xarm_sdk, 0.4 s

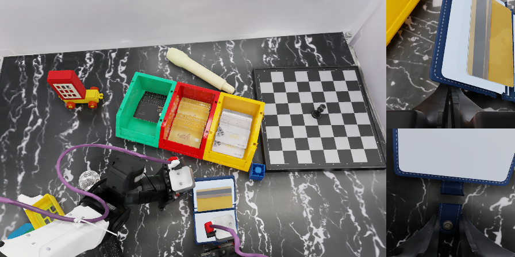R 127 -64 23, 59 10 -80, 15 -99 0, 20. L 288 -8 47, 15 -90 -42, -99 -16 0, 0. Camera 133 -8 753, 40 -2 -91, -7 -100 -1
right.set_servo_cartesian([126.8, -63.6, 23.1, -179.7, -37.0, 8.7])
right.set_gripper_position(197)
left.set_servo_cartesian([288.4, -8.4, 46.6, 179.5, -65.5, -80.2])
left.set_gripper_position(0)

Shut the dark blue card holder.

right.set_servo_cartesian([126.9, -68.2, 23.1, -181.2, -37.3, 9.9])
right.set_gripper_position(68)
left.set_servo_cartesian([281.7, -10.4, 53.0, 177.1, -64.6, -77.8])
